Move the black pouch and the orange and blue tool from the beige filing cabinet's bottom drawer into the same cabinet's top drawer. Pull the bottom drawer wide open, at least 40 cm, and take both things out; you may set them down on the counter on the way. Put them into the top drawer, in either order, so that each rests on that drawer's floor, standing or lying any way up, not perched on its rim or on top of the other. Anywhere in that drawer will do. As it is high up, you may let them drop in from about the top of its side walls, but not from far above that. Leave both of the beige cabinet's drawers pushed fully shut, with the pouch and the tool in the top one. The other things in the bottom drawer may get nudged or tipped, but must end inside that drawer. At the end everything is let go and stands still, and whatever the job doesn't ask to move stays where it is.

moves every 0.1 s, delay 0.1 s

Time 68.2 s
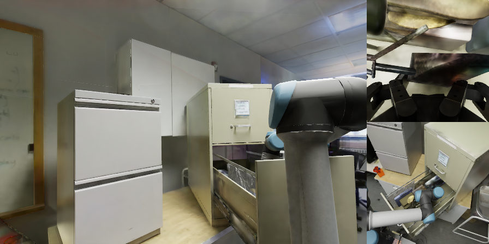C498 R592586466470595491470499595053

R500500500500500500460
R500500500500500500460
R500500500500500500460
R500500500500500500460
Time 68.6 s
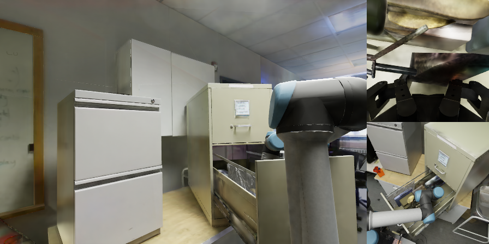C498 R592586466470595491470499595052

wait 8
R500500505
R499499510
R498498516
R498497520
R498497520
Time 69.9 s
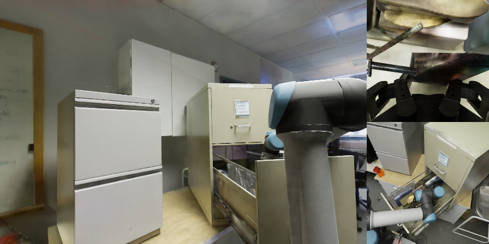C498 R592586469470595491470499595052

R498494520501500499490
R499492521
R500490521
R502486519501500498490
